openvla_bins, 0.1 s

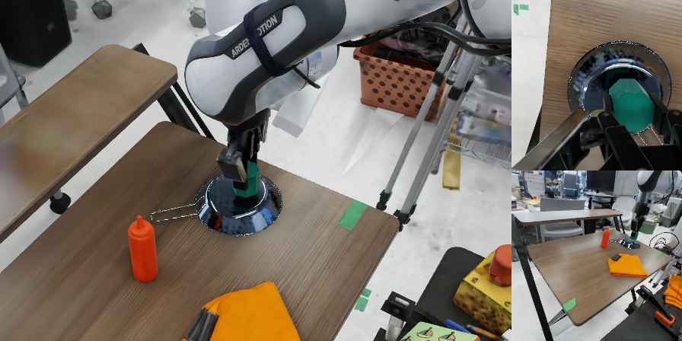R -15 5 1040, 1 71 70, -33 66 -67, 37. Camera 813, 0 -70 -71

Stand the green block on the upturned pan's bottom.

128 128 128 128 128 128 1
